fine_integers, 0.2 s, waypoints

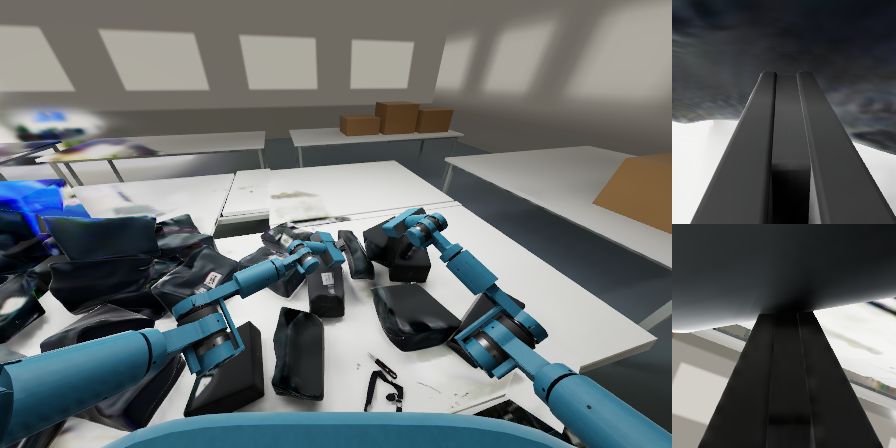R 819 -228 239, 81 22 -54, -44 83 -33, 0. L 770 -27 130, 64 -53 -56, -77 -48 -42, 0. Base. Camera 56 2 744, 83 0 -56, 0 -100 0
81942,-22795,23891,-7035,20227,-863,0,77003,-2690,13033,22211,-15569,14321,0,0,0,0

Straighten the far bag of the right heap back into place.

81952,-22793,23913,-7021,20235,-855,0,77003,-2949,12995,22221,-15560,14335,0,-1,0,-6
